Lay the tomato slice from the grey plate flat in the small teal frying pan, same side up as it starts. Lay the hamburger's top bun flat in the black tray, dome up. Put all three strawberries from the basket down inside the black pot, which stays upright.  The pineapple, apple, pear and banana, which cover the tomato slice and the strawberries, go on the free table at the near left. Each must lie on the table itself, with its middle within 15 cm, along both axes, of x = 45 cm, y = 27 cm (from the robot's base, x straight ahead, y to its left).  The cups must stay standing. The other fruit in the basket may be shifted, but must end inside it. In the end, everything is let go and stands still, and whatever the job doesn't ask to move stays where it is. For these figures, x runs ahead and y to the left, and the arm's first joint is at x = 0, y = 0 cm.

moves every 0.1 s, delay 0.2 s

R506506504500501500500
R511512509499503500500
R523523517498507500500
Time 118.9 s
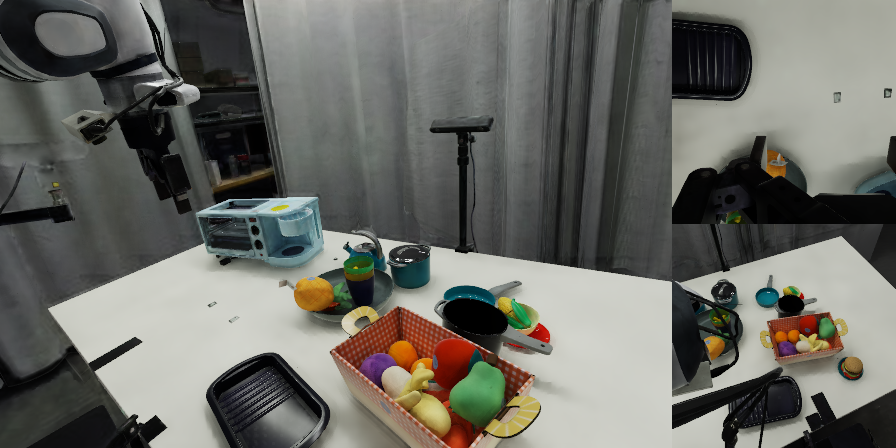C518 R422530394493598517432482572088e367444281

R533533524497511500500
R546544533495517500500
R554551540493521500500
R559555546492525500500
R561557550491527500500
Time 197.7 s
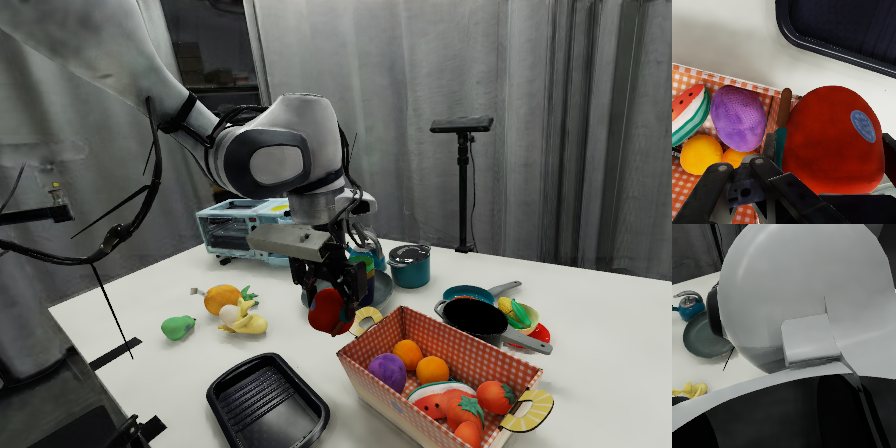C518 R482580373496600499418497558074e406447316

R423503533501491495490
R424503533501491495490
R425503534501491495490
R426506535502492496490
R427508537502492496490
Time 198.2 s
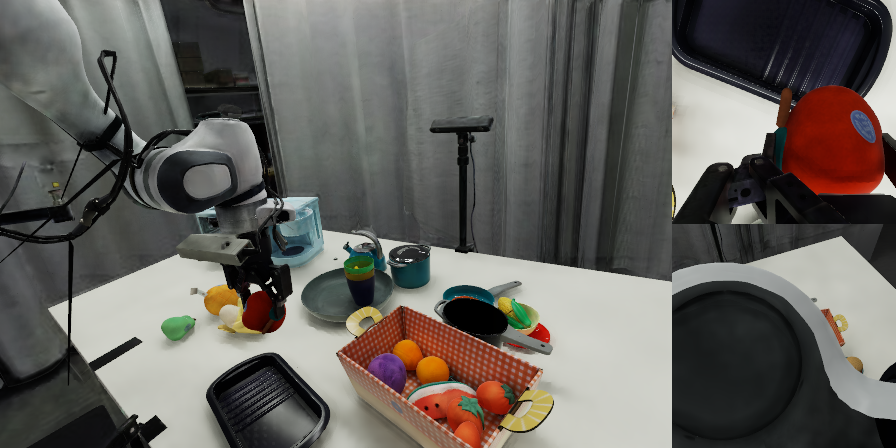C518 R449584385496600498413498548074e396444314

R429517537502493496490
R431524538502493497490
R444538534502494497490
R456550531502495498490
R476555524502497498490
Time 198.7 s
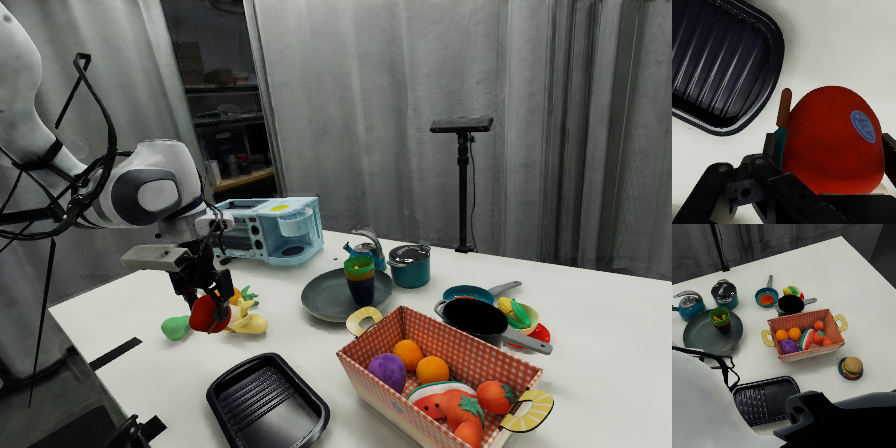C518 R419589396498600498409499540074e391444317

R490555519
R500545516
R505535516
R507521518
R507511519
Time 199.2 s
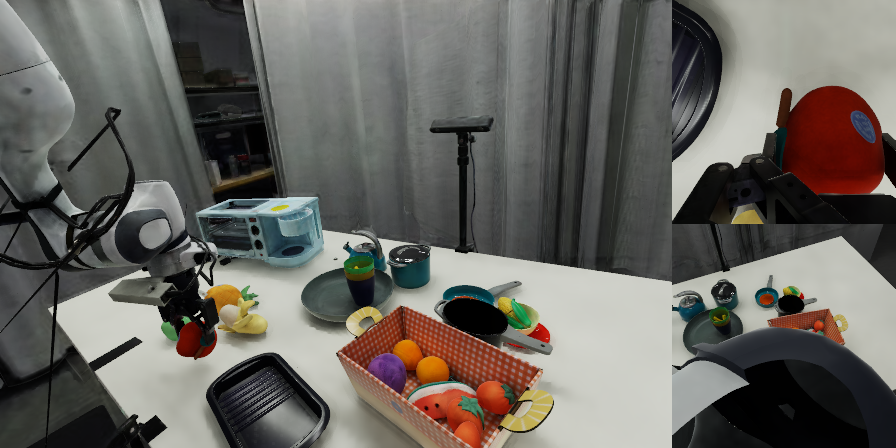C518 R408605398499600498408500538074e395449330

R506505519502499499514
R505502518502499498513
R505502516502499498513
R504503513502499499508
R503504508
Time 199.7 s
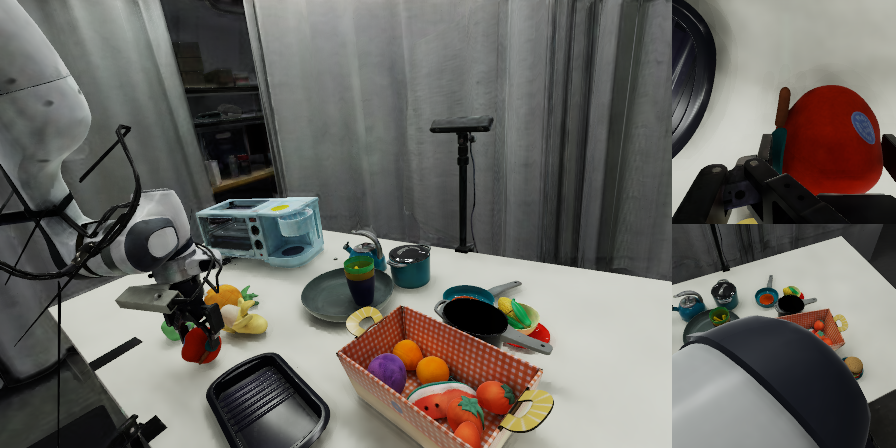C518 R409608400499600498408500538084e397452334

R502504504
R501502501
hold
hold
R500498499
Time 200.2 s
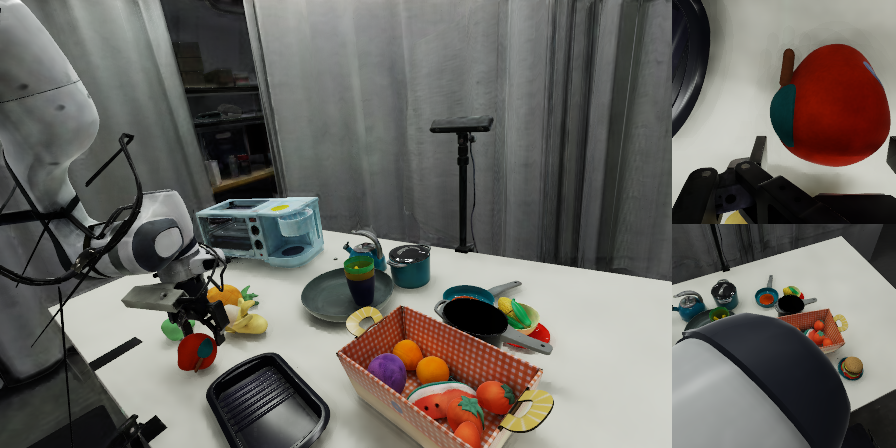C518 R410610403500600499407500538087e397453336

R500498499
R500498499
R500498499
R500498499
R500498499
R500498499
R500498499
R500498499
R500498499
R500499498
R500499498
R500500497
R500500497
R500500497
R500500498
hold
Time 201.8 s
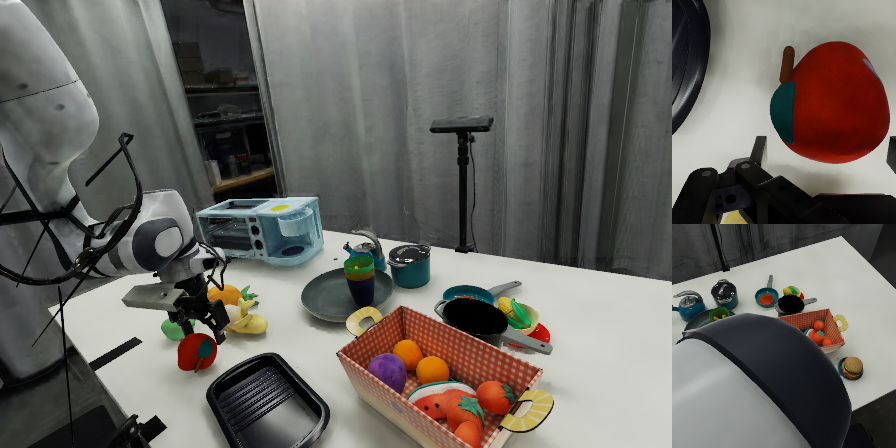C518 R410609403500600500407500537087e397453336

hold
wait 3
R498490498
R498481495
R500461494
R502445493499501499500
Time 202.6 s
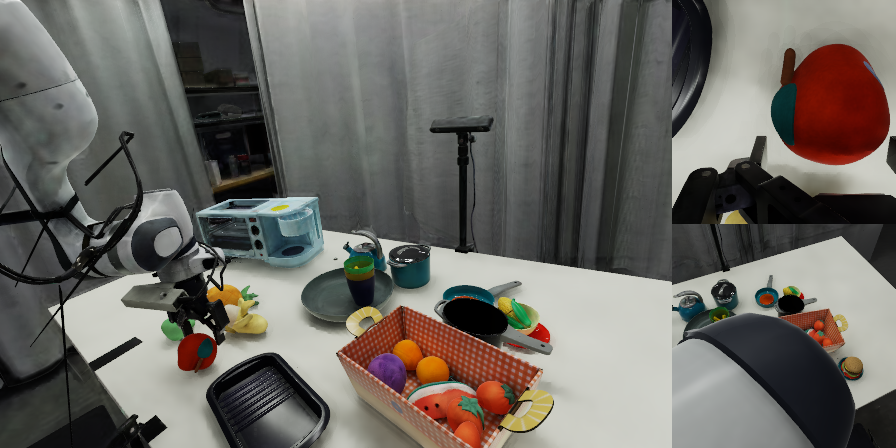C518 R410609403500600500407500537087e397452334

R520437483497504497500
R536435474496507495500
R555449462495511493460
R568464455495513491460
R576481451494514489463
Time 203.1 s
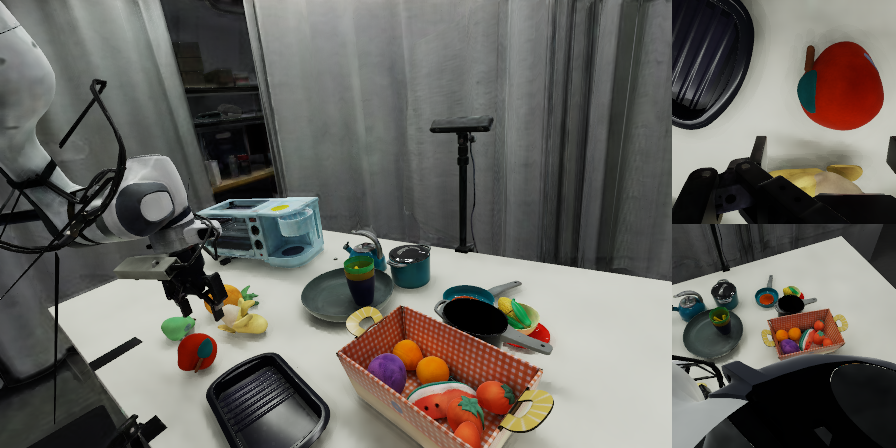C518 R416591400504600498409504540086e392446321

R578493451493516488473
R577499453492517487482
R577501455491518487491
R578501457491519486500
R580502460491520486500
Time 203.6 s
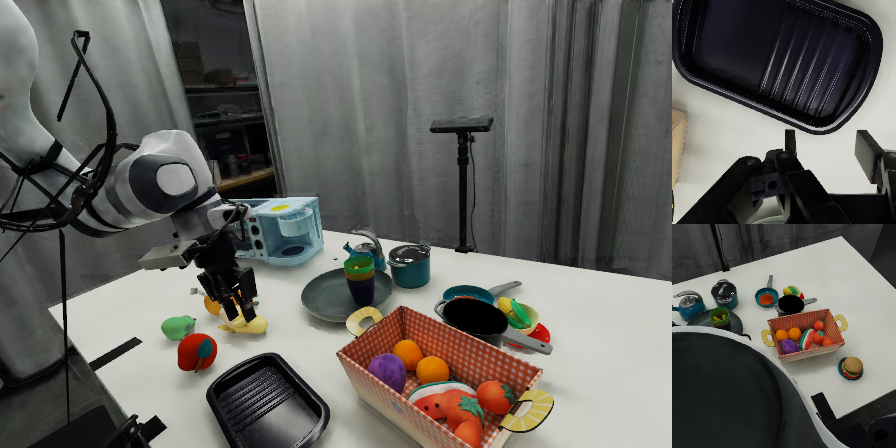C518 R445584381517598489418520554048e392443311

R583503463491520485500
R585504465491520485500
R587505465491519486500
R588507465492519486500
R589509465492517486500
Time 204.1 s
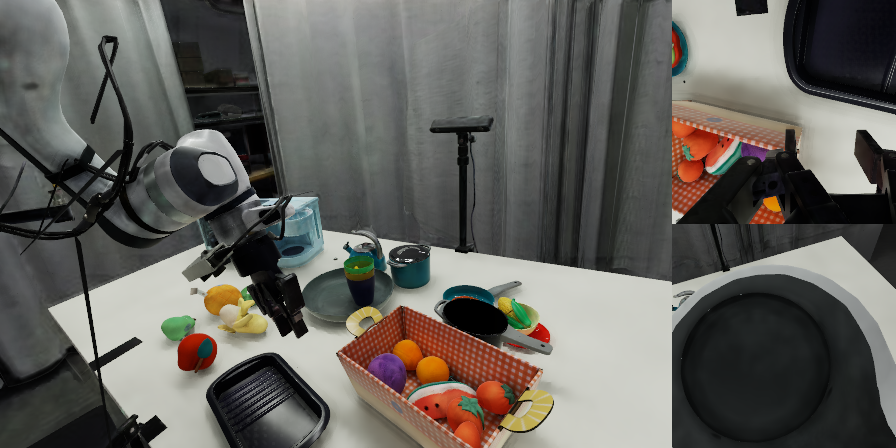C518 R472582363530592475437539568048e398444311

R589511464492516487500
R583515467492514489500
R577519470493512490500
R565524476494509492500
R555527481495507493500
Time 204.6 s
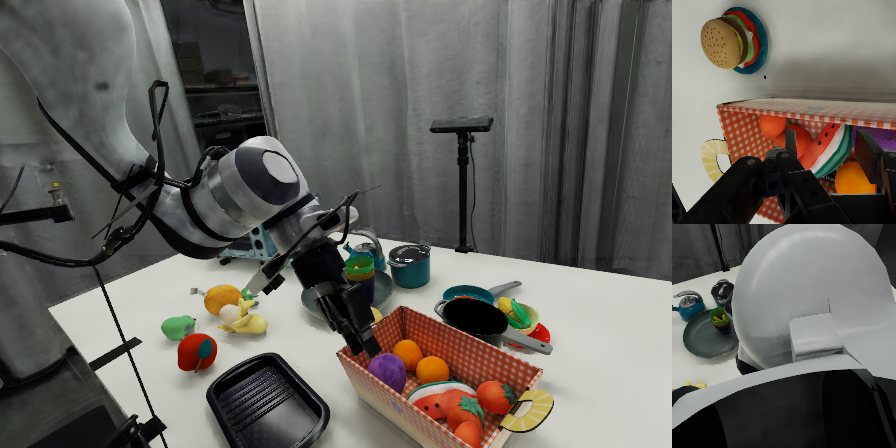C518 R501583347536585462458551575048e410448317

R540527490497504495500
R530526497498502496500
R521520503499501497500
R516514506
R513509507
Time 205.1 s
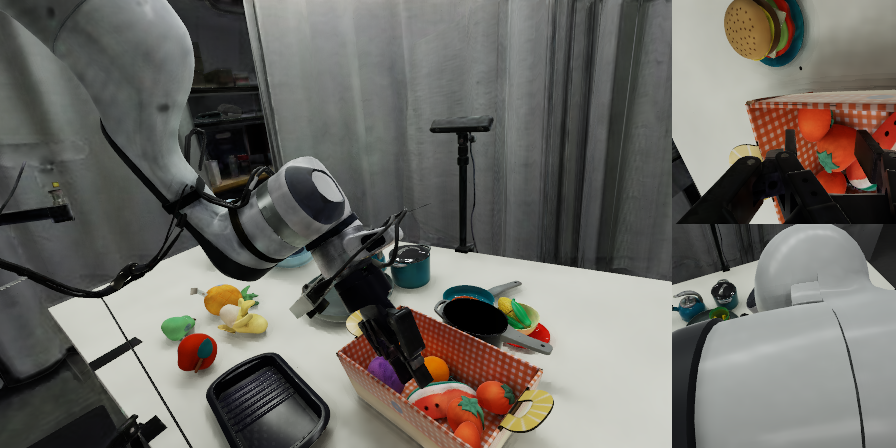C518 R514590338536581455466557575048e419454322

R512507506
R511506506
R509507505
R507506504
R504504502
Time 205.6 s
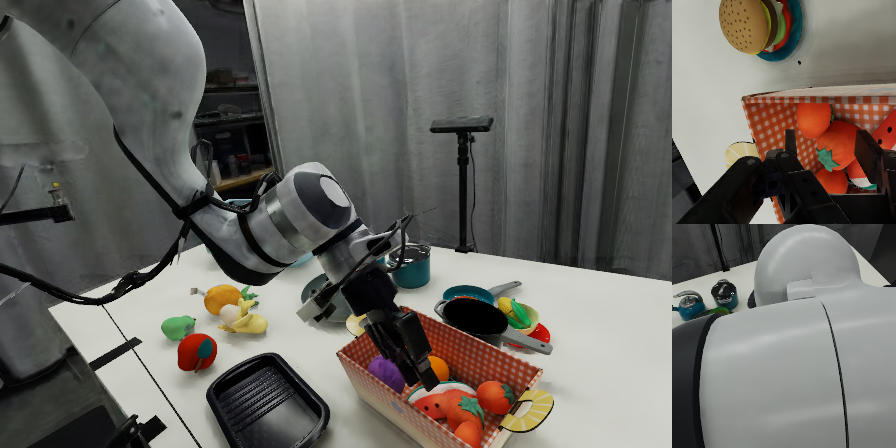C518 R517592339537581455467557575048e421456324

R501501502
hold
R498497501
R498497499
R498498498
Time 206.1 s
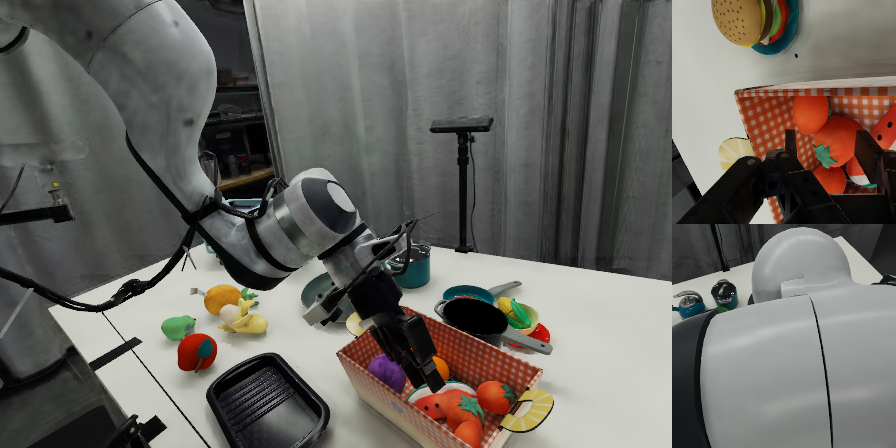C518 R518593340538580454467558575048e423458325

R498498498
R498498499
R498498499
R498498499
R498498499
R502504496498498502500
R507511493496497504500
R513522487494496505500
R520532482493495507500
